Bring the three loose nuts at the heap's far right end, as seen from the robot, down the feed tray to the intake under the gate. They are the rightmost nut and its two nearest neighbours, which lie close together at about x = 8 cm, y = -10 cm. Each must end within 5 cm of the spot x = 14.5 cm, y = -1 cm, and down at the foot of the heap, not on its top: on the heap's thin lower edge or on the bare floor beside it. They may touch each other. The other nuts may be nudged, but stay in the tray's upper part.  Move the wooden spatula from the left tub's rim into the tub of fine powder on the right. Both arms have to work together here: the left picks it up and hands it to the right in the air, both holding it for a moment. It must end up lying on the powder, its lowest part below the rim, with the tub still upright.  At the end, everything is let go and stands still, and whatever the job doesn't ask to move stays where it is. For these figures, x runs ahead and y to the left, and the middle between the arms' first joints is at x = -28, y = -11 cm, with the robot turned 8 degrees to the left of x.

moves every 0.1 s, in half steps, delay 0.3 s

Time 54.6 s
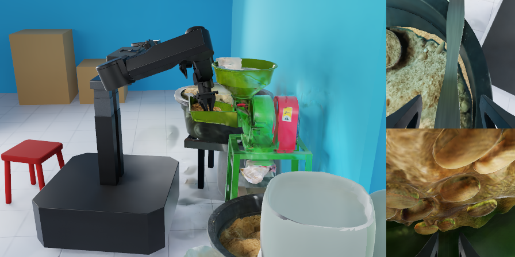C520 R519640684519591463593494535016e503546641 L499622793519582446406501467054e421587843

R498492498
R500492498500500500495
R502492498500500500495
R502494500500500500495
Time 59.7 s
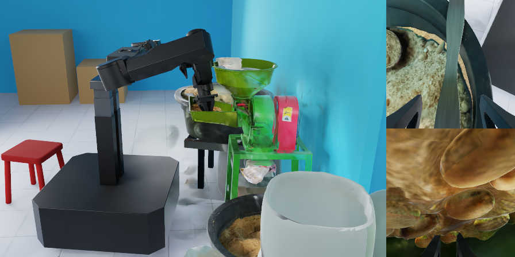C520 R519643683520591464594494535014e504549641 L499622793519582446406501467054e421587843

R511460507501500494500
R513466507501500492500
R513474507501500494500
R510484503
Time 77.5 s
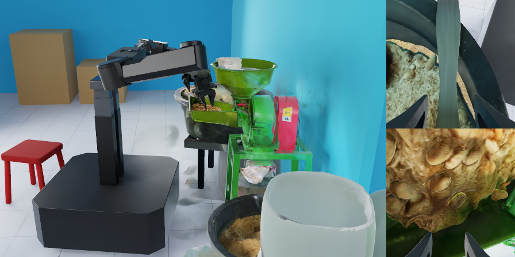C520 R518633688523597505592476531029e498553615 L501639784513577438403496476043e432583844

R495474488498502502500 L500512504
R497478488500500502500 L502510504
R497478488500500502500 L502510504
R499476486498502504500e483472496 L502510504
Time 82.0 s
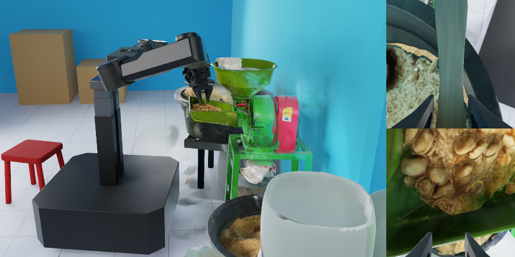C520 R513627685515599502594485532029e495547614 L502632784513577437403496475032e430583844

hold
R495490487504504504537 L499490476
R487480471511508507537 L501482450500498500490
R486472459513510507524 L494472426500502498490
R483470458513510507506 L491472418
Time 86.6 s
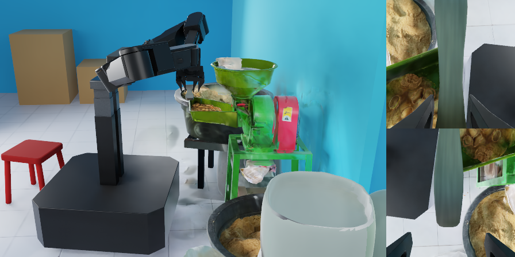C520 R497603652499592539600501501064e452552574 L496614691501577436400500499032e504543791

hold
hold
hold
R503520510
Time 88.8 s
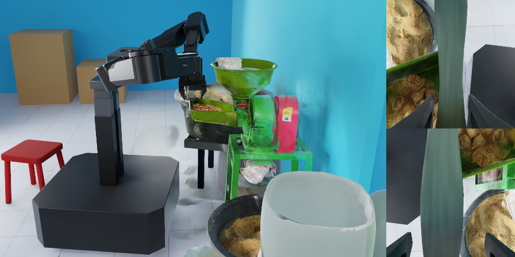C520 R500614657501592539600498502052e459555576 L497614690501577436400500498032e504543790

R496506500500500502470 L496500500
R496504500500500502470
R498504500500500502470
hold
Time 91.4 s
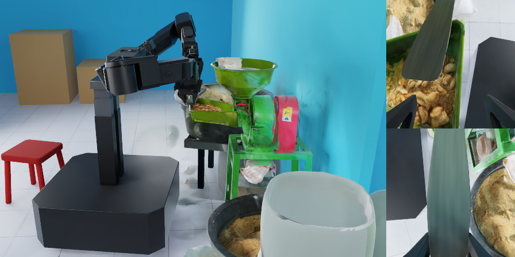C520 R497614637509592537597500476031e439562567 L499607714509577437401501487064e484547816

R506514459502522500490 L502506560502490500500e438526545
R506520447502528500490 L508504578498482500500
R505514457502522500490 L508504553498486500500
R506518465500520500490 L505506548498490500500
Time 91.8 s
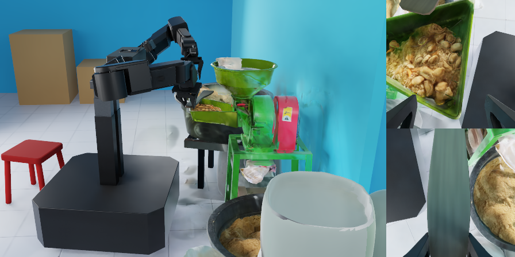C520 R497615630513592537593501464031e431566565 L500607725513577438402501481064e473553827

R508526461500524500490 L507508562500488500500
R505532455502526500490 L514504579496480500500
R502526466502518502490 L518500554496484500500
R504536459500524504490 L519496524498490500500
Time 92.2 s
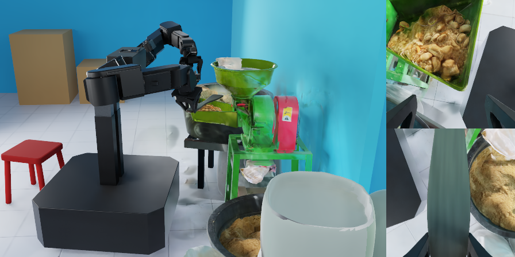C520 R499617623520592534587499451031e426569564 L500609736517578439403501474064e461560835

R510544445500536502490 L513498507
R507560435502542504490 L510498503
R509562437502540504490 L510498503
R504544461500524504490 L510498503
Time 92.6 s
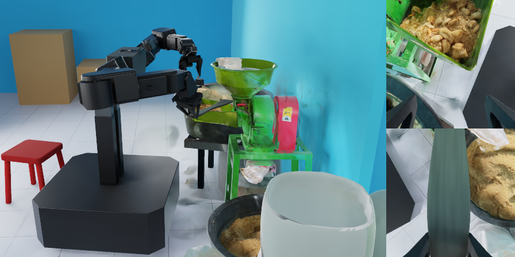C520 R501622616527591530577498436031e421572563 L501609743521577439405501468064e452567839

R507548469500522502490 L510498503
R514560466502530500490 L508500503
R505564471503524506490 L504500502
R507566473501522506490
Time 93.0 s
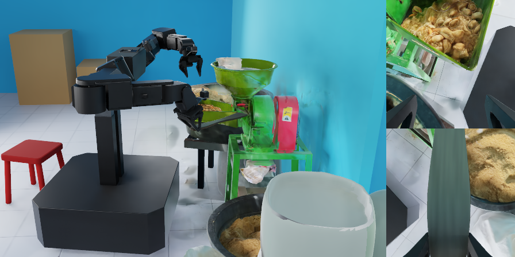C520 R505632607535590525560498420031e419574563 L502609743521577440405501468064e452567839

R519570472500528502490
R516578476498526504490
R516576482498522504490e542514500
R518576482498522502490e546520499
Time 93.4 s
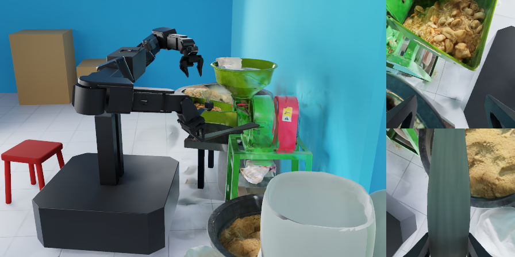C520 R508641602540590520545500411031e422575563 L502609743521577440405501467064e452567839

R520576482500524502490
R526568483498522500490
R525574487500522502490
R517582488501522506490
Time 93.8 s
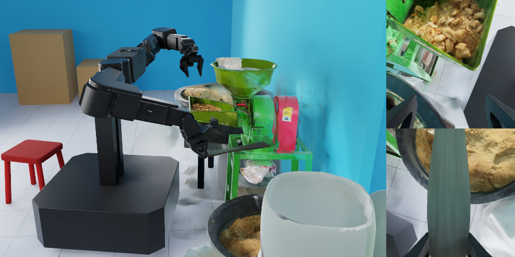C520 R513656599543589512527500404031e431577563 L502609743521577440405501467064e452567839

R517584488499522506490
R521580492498520502490e559542510
R522584496498520502490e558548512
R510554495500514502490
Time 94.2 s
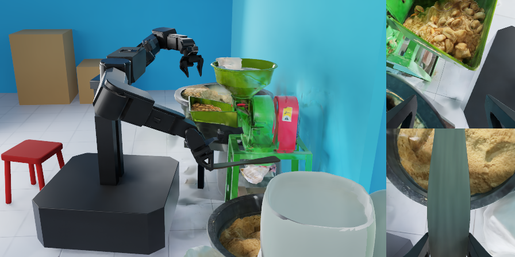C520 R518667597545589507513501401031e441580564 L502609743521577440405501467064e452567839

R518548496498512502490
R529554493498518498490
R528580497498518502490
R513558505500510502490
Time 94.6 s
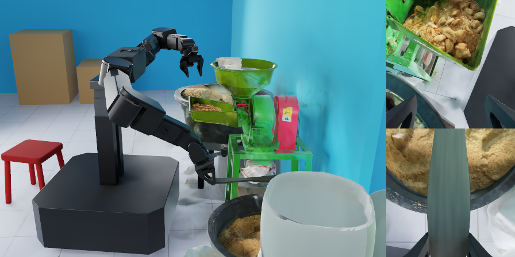C520 R521679596545589502501501400031e451587567 L502609743521577440405501467064e452567839

R515552492498512500490
R523558488498520500490
R525580493496520502490
R517556506498510500490e524550520
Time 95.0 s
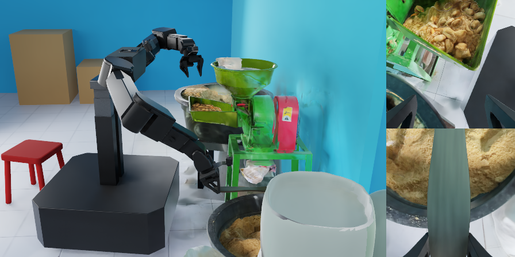C520 R526689597546589497492501400031e460594570 L502609743521577440405501467064e452567839

R518552496500510500490e516550516
R520560484500516500490
R525578485496520500490
R528580503498512500490
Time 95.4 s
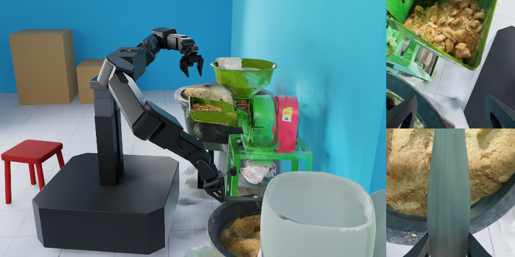C520 R530700598545589493483501402031e466603575 L502609743521577440405501467064e452567839

R526580499500508502490
R522572482498510502490
R519572474496510500490
R522576482496506500490e517564542
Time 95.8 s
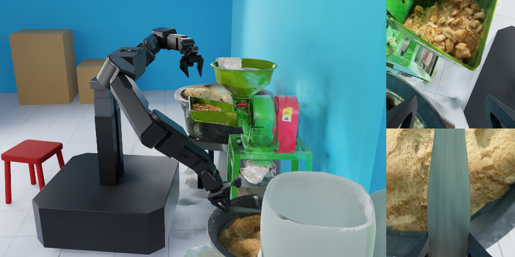C520 R536714598545589490475501403031e471612581 L502609743521577440405501467064e452567839

R515568486496504502490
R513568487
R514570482
R510568479496506502490
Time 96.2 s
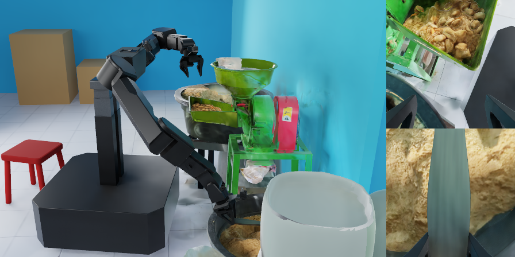C520 R541726597545589488472501404031e476622589 L502609743521577440405501467064e452567839

R500566484496504502490
R496552480
R493542477494504503490
R492534481496504502490
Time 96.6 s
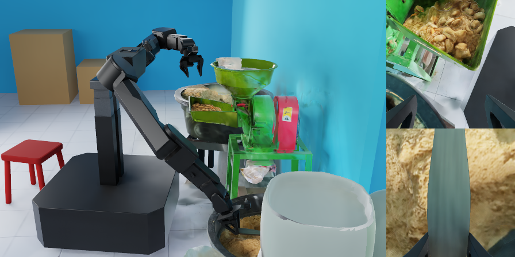C520 R545737598545589489473502404031e480631598 L502609743521577440405501467064e452567839

R491532489
R487526493
R483520496
R483514496498502502518
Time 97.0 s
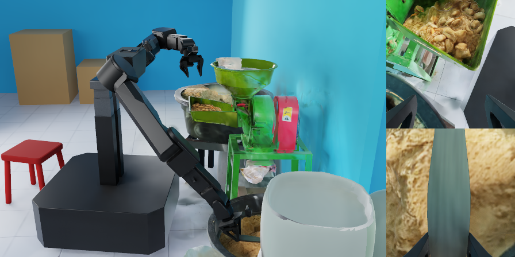C520 R547742595545588487471501404031e482635604 L502609743521577440405501467064e452567839

R483514496498502502518
R484514498500500502517
R486512500
R489508495
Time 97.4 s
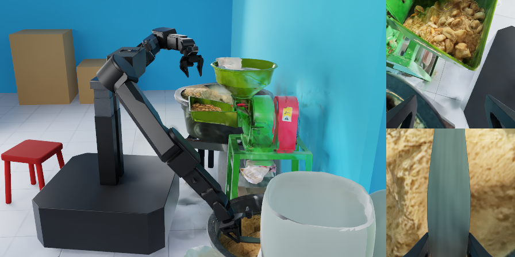C520 R546743595545588486471500404044e482637605 L502609743521577440405501467064e452567839

R496502496
hold
R498488498
R496476500
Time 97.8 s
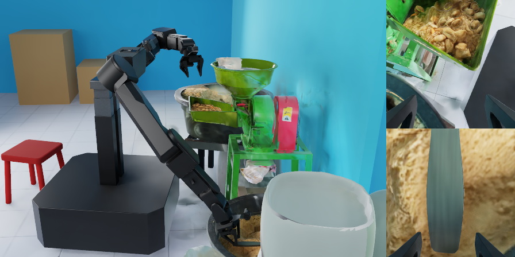C520 R545745595544589486471500404047e481637605 L502609743521577440405501467064e452567839

R496452504
R500434504
R507414509e470446429
R502412516e467448433
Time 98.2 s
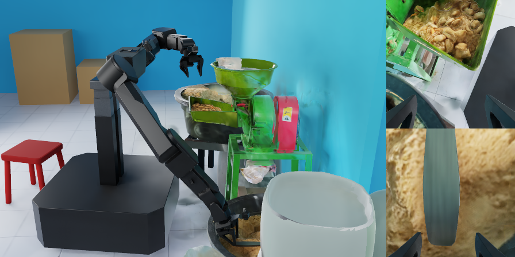C520 R541743595542589485469498405047e479635600 L502609743521577440405501467064e452567839

R499436524508498497500
R500434522506496497500
R498428514
R500422514
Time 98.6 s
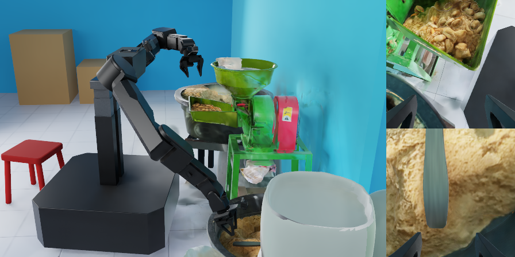C520 R540730594543589484469498405047e474626589 L502609743521577440405501467064e452567839

R500446504
R501458510
R497460510
R501454508
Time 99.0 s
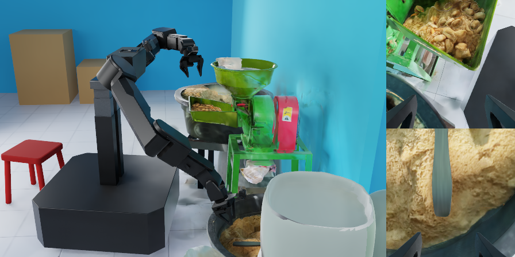C520 R539719595544589485470499405047e471620584 L502609743521577440405501467064e452567839

R502458498
R500468500
R500472504e487492489
R502472502e487492489
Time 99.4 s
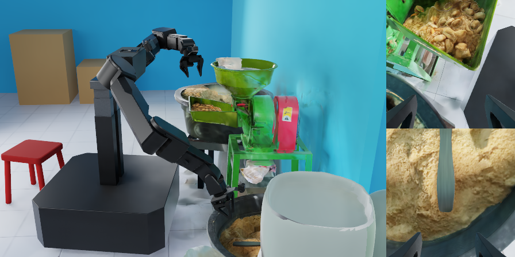C520 R538714596544589486470499405047e470617581 L502609743521577440405501467064e452567839

R504472500
R492484499
R494484501
R496488500
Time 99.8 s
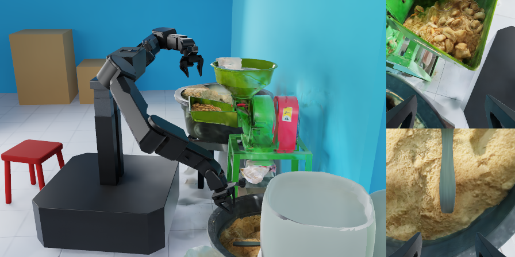C520 R539709597545588486470500405047e468615579 L502609743521577440405501467064e452567839

R498490500
R500492496
R502492496
R500492496
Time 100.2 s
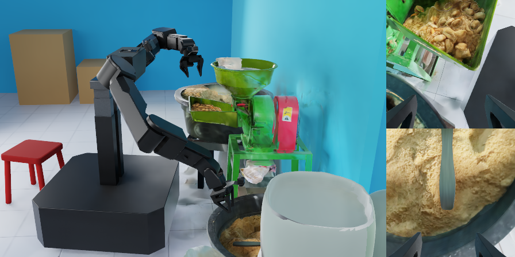C520 R537709597544589487470500405047e467614578 L502609743521577440405501467064e452567839

R499492494
R502492496
R504494498
R504496502
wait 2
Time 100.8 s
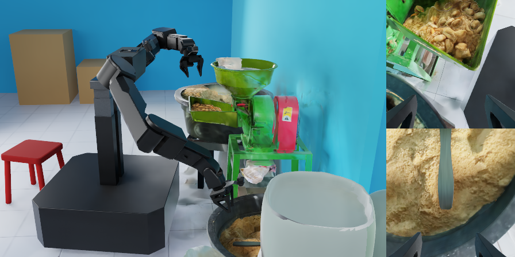C520 R537708596544589486470500405047e467614578 L502609743521577440405501467064e452567839

hold
hold
hold
hold
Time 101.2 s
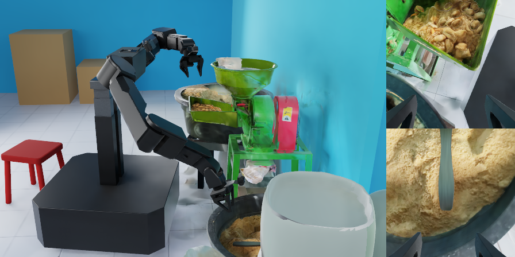C520 R537708597544589486470500405047e467614578 L502609743521577440405501467064e452567839

hold
hold
hold
hold
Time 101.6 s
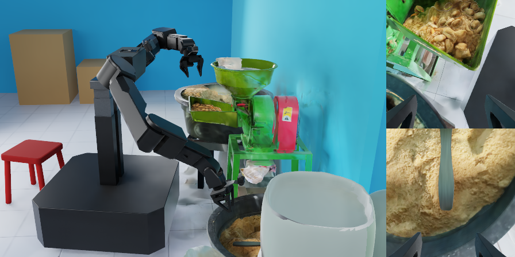C520 R537708597544589486470500405047e467614578 L502609743521577440405501467064e452567839

hold
hold
hold
hold
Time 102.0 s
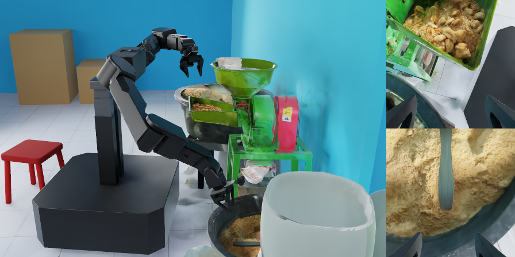C520 R537708597544589486470500405047e467614578 L502609743521577440405501467064e452567839

done
